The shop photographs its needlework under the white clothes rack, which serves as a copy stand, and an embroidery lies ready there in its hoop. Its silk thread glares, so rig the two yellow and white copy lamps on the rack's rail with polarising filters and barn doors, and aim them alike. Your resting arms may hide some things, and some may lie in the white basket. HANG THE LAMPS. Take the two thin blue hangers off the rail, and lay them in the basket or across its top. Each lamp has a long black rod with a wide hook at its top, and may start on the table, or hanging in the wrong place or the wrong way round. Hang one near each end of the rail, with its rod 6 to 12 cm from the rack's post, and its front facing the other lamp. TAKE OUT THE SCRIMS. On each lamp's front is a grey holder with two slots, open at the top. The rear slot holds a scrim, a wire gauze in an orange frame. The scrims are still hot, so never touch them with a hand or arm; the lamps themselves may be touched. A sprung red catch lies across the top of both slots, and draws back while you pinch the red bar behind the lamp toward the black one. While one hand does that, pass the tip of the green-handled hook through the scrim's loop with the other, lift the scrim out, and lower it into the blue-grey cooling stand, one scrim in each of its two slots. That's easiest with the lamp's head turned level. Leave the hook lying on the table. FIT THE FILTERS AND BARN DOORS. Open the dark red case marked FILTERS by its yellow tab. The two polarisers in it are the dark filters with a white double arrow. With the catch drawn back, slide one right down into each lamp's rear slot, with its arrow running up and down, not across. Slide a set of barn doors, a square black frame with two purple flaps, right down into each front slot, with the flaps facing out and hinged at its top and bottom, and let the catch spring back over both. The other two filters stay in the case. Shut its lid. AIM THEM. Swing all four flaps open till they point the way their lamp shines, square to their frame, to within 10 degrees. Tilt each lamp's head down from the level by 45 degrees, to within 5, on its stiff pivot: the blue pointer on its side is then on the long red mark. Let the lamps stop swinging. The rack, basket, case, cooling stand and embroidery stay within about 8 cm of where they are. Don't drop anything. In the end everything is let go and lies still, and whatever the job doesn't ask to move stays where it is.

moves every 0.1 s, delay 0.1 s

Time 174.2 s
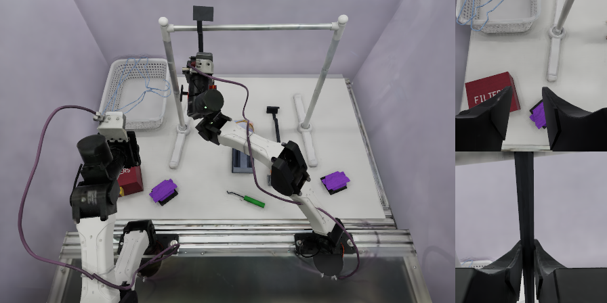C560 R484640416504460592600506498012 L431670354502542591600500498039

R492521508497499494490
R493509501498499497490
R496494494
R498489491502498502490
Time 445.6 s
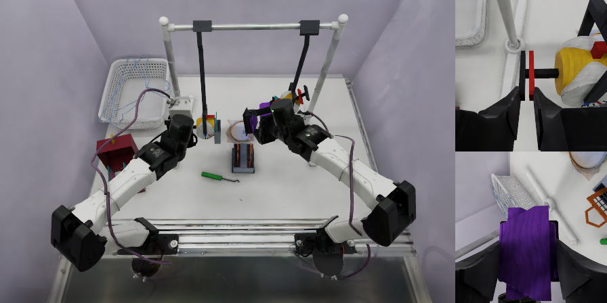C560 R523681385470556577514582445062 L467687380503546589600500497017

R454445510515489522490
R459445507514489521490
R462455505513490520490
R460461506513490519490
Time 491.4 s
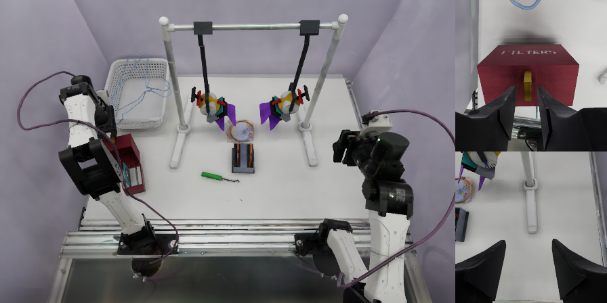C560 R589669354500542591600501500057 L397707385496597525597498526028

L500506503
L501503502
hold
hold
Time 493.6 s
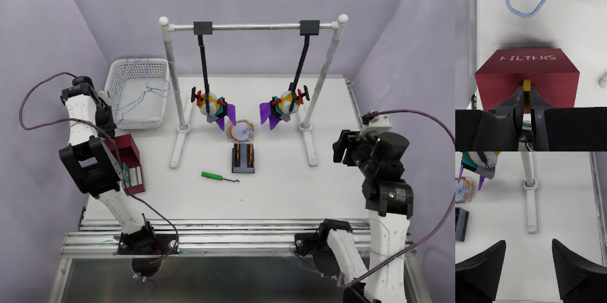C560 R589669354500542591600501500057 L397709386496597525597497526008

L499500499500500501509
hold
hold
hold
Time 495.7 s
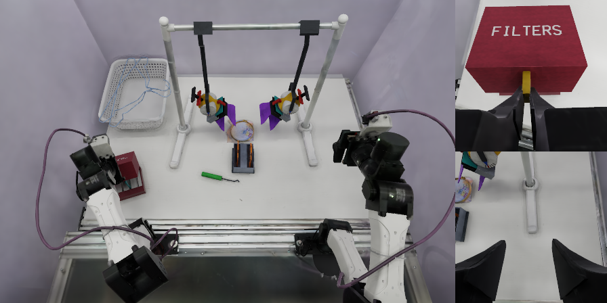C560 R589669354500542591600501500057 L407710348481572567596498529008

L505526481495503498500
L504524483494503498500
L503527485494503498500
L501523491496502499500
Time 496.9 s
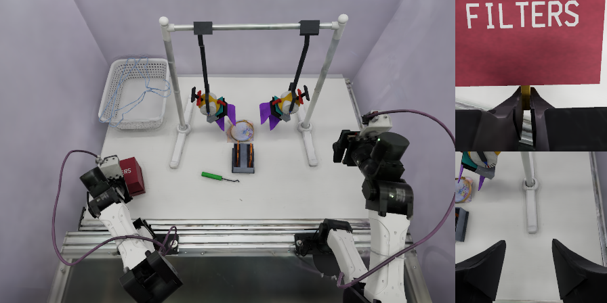C560 R589669354500542591600501500057 L410727338484579559596498528008

L499506505502504500500
L499504505502504500500
L498501506502503501500
L498498507502503500500
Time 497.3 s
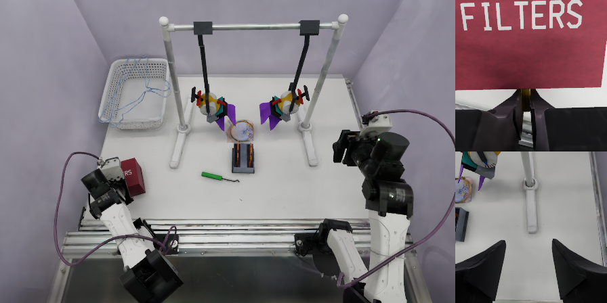C560 R589669354500542591600501500057 L410729337485580559596498527008

L498498507502503500500
L498499507502503500500
L498498507502503501500
L498497507502503501500
L498497506502502501500
L499497505
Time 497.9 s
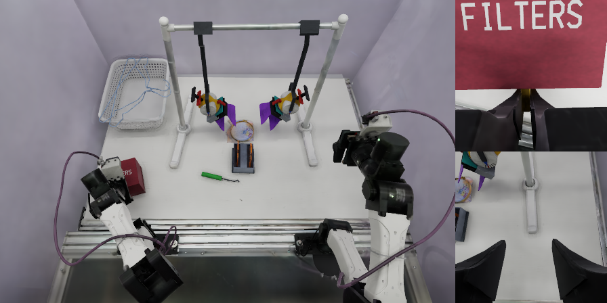C560 R589669354500542591600501500057 L410729338485579559597499526008

L499498504
L500498503
L500498503
L500498502
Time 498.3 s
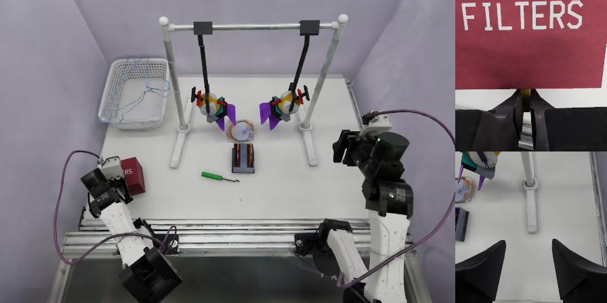C560 R589669354500542591600501500057 L410729339486579560597499525008

L500498502
L499498502
L499498501
L499498501
L499498501
L500498501
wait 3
L499499501501500500518
L499499501501500500518
L500500500500500499514
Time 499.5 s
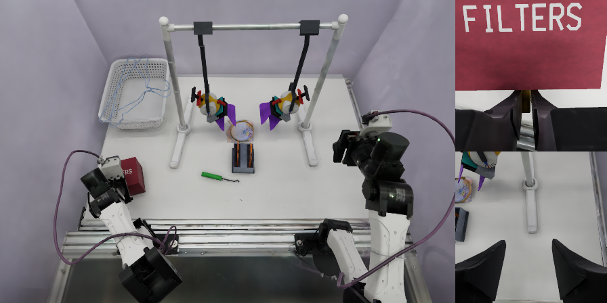C560 R589669354500542591600501500057 L409729340485578561597499524025

L502502497
L502502496
L501502496
L501501496
L503492491
L504483487
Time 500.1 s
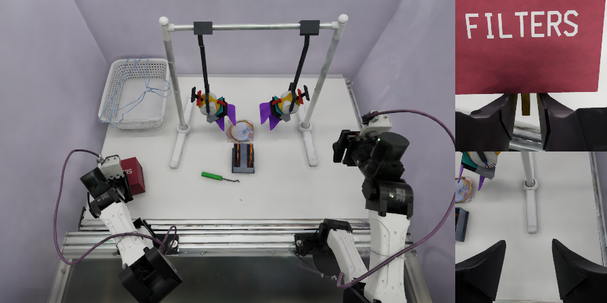C560 R589669354500542591600501500057 L410729340486578561597498524025

L506470481
L508463476
L518456485503505500500
L528454494505508498500
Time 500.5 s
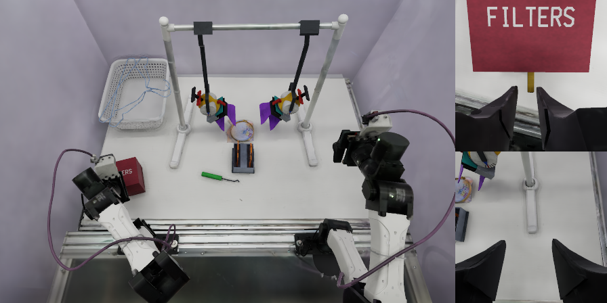C560 R589669354500542591600501500057 L409717335483576563596499528025

L532450509509511499500
L530446518512510500500
L527447523514508499500
L524447525514506499500
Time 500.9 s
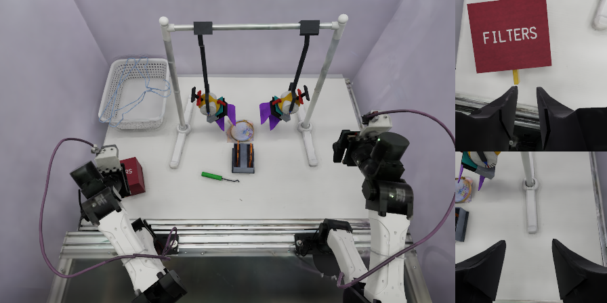C560 R589669354500542591600501500057 L419699340492567574599499512025

L521446526515504499500
L518443528516503500500
L515442530517502501500
L512442530518500502500
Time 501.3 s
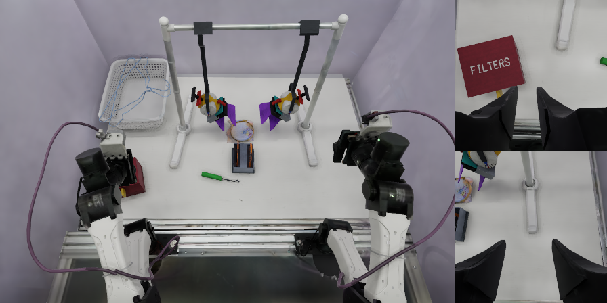C560 R589669354500542591600501500057 L429684347503556583600497499025

L507451525516499502500
L503460520515498503500
L496474514511496502500
L494483510508495502500
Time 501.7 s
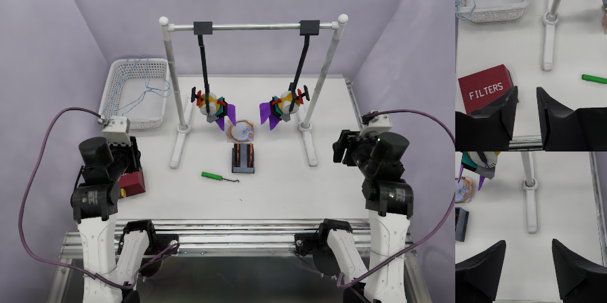C560 R589669354500542591600501500057 L433673352507547588600498494025

L493487507506495501500
L494488506505496501500
L494489506505496501500
L495489506505497501500
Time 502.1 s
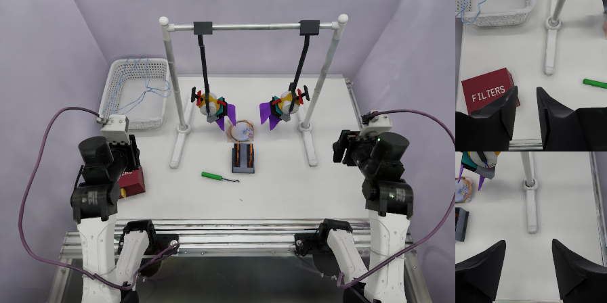C560 R589669354500542591600501500057 L433672353505545589600499495025

L496490505504498501500
L497493504503498501500
L499496502
hold
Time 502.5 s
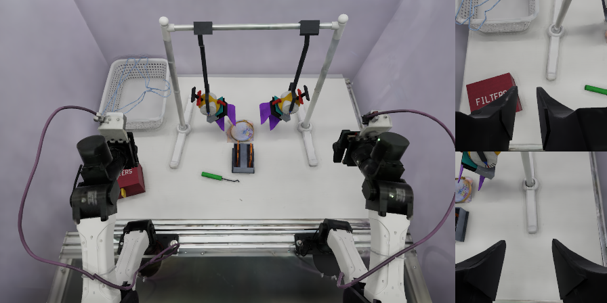C560 R589669354500542591600501500057 L431669354503542591600500497025

hold
L499502499
L500502499
L501502499
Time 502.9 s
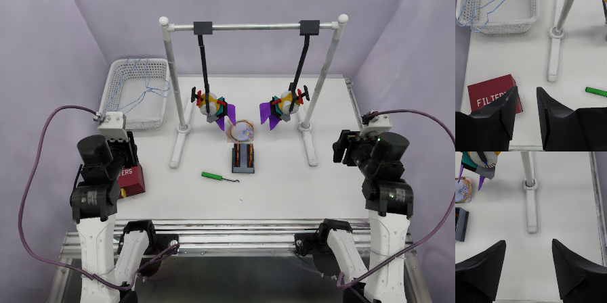C560 R589669354500542591600501500057 L431669354502541591600500498025

L501502499
L501502499
L500502499
L501502499
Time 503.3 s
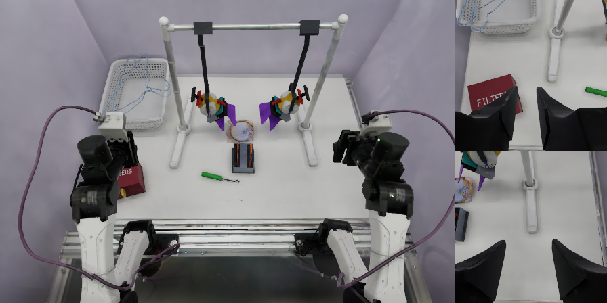C560 R589669354500542591600501500057 L431669354502541591600500498025

L500502499
L500502499
L500502499
L500502499
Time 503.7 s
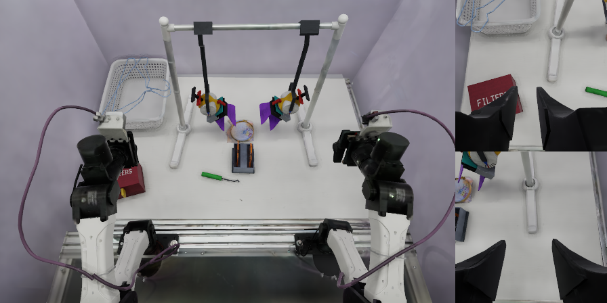C560 R589669354500542591600501500057 L431669354502541591600500498025

L500502499
L500502499
hold
hold
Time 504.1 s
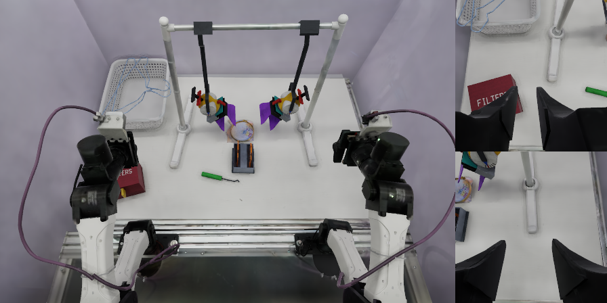C560 R589669354500542591600501500057 L431669354502541591600500498025

L501502500
done
